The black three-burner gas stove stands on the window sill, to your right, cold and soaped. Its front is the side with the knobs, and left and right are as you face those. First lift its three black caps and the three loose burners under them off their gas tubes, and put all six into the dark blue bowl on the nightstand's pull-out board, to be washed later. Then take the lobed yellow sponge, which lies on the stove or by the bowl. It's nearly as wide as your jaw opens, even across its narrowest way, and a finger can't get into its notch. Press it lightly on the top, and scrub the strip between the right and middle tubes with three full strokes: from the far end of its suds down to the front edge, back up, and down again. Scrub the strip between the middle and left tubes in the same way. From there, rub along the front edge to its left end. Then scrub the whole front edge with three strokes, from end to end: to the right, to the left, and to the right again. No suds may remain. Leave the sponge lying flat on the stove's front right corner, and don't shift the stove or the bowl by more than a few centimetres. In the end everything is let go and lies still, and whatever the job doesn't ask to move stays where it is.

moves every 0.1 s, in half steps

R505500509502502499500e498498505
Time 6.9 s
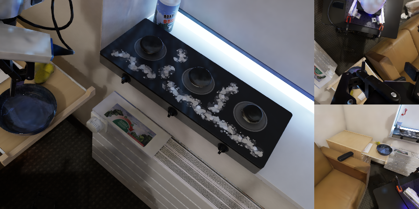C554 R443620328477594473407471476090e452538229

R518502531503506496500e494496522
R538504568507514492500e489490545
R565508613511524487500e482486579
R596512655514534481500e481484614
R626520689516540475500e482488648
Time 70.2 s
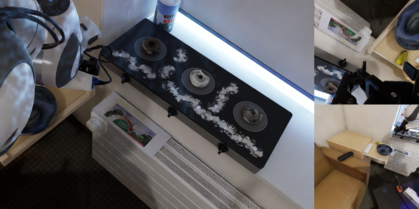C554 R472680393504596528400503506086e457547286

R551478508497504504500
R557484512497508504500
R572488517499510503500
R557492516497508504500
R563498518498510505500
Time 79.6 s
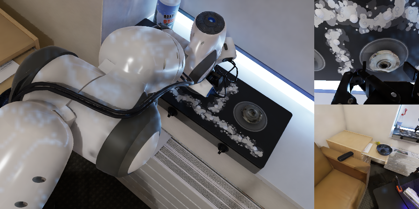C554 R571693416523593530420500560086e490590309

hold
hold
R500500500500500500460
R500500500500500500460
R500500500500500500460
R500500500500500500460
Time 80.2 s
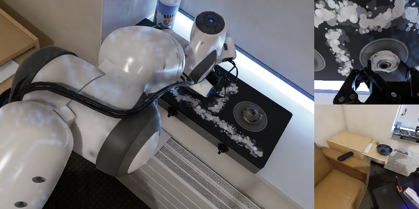C554 R571693416523593530420500560066e490590309

R500500500500500500460
R500500500500500500460
R500500500500500500460
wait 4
R500470500
R500440500
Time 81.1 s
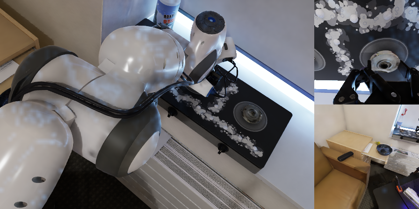C554 R571692416523593530420500560066e490589308

R467418491
R435404481
R408428471
R392458462
R389482457
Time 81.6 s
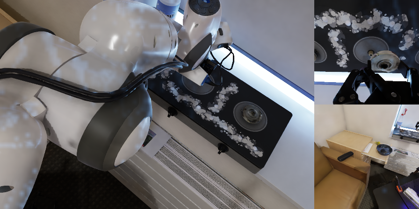C554 R560679414521593531419499558066e484576305

R417496462
R426500461
R428500462500504496490
R422498463500504496490
R437494469500504496490
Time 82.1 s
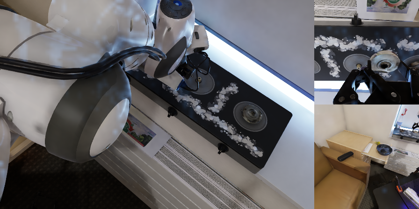C554 R543681409519593530419498558066e477566302

R433494471499492494490
R432494472499480494490
R427500472499466494490
R420504471499454494490
R418506472499448494490
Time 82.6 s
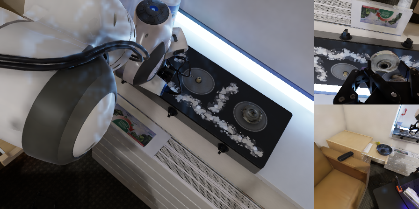C554 R527683404514594531410499544066e473560298

R420506471499448494490
R443500479499460494490
R443500479499460494490
R439500481499456494490
R451500486501464493490
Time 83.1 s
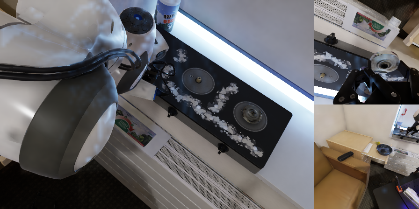C554 R512686399506595531402500518066e473556293

R447502486501462493490
R441504485501458493490
R453502490502464495490
R449502487502462495490
R444502485502460495490
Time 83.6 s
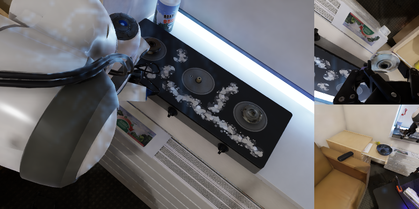C554 R499689394499596530400500494066e473555290

R457500492502466495490
R449502492502464495490
R444502490502460495490
R456500495502466495490
R449502492502462495490
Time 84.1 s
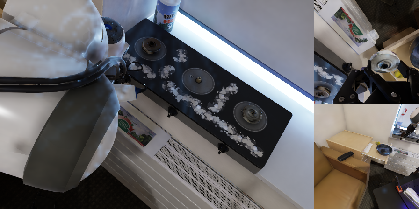C554 R486691390492596527404500471066e474553289

R444502490502458495490
R456500495503466496490
R450502493501464497490
R445502492500460496490
R457500497500466496490
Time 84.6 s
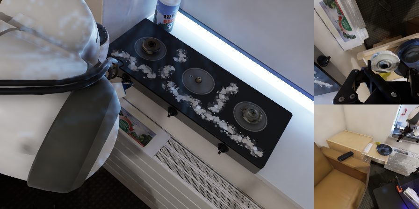C554 R473694386486596523414500449066e474553288

R449502494500464496490
R443504493500460496490
R457502497501466497490
R462504501499462498490
R467504502499456498490
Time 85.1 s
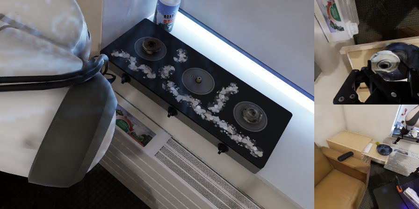C554 R460696381482597517428499430066e473553288

R456514504499464498490
R447522504502474499490
R441530505502482499490
R457524513504490500490
R465522519506496499490
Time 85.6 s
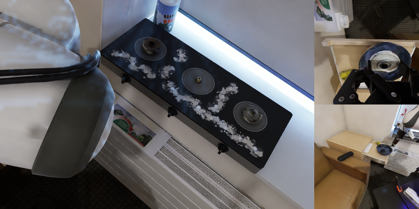C554 R450699377480597512441497420066e472553290

R477522524506500499490
R481522524506502499490
R482522526506504499490
R485518527506506499490
R489516529506506499490
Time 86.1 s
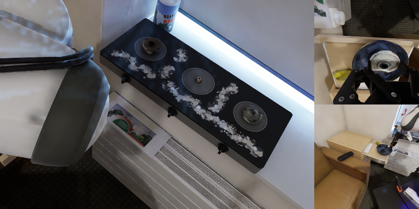C554 R445703375480597511442498418066e471555292

R489514529506508499490
R491514530506508499490
R491514528506506499490
R493512529506506499490
R497508531507506501490
